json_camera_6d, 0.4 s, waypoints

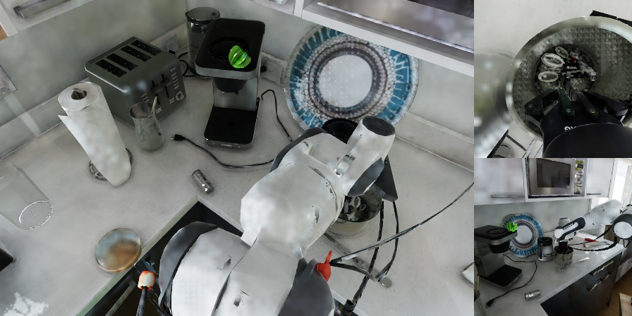R 297 145 903, 0 63 78, -14 77 -62, 13. Camera 823, 0 -63 -78
{"arm": {"position": [0.297, 0.145, 0.903], "rotation": [0.991, 0.106, -0.086, -0.137, 0.772, -0.620], "gripper": 0.013}}

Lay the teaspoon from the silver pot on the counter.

{"arm": {"position": [0.301, 0.136, 0.893], "rotation": [0.987, 0.161, -0.015, -0.135, 0.770, -0.624], "gripper": 0.000}}
